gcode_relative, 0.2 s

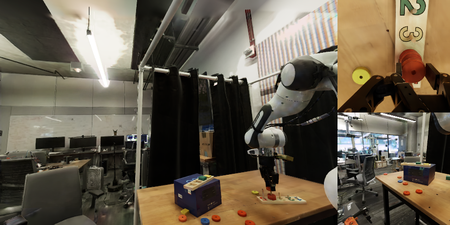R 458 -304 71, -1 1 -100, -87 50 1, 36. Camera -57 508 389, 90 -40 15, -40 -92 -5

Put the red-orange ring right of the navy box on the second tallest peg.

G91 G1 X-2.2 Y0.6 Z-3.8 A0.0 B0.0 C0.0 S0.1
